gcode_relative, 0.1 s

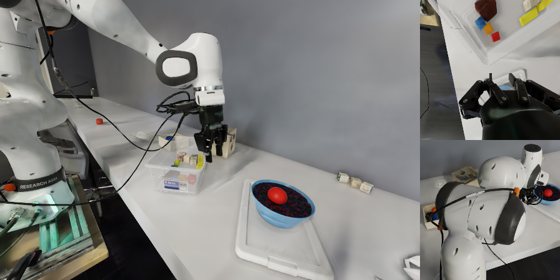R 418 -422 152, 7 -11 -99, 99 12 6, 52. Camera 63 -749 370, 67 67 -32, 71 -70 5

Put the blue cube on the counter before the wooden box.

G91 G1 X-4.4 Y12.4 Z-0.1 A0.4 B0.8 C2.6 S52.2
